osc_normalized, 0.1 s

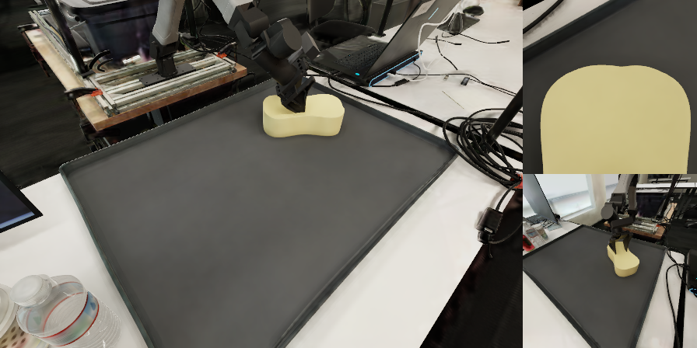R 500 156 62, 44 59 -67, 79 -61 -2, 59. Camera 925 -359 465, -52 46 -72, 66 75 0

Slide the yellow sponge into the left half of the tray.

[-0.082, -0.104, -0.001, 0.001, 0.015, -0.065, -0.45]
